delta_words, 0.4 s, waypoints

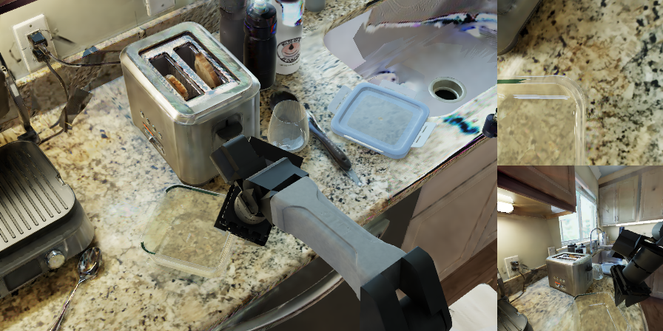R -22 935 617, -12 87 48, 92 28 -28, 36. Camera 1025, 0 77 64, 100 0 0

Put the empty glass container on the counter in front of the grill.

R left 6 down 43 away 23 tipaway 0 close 1
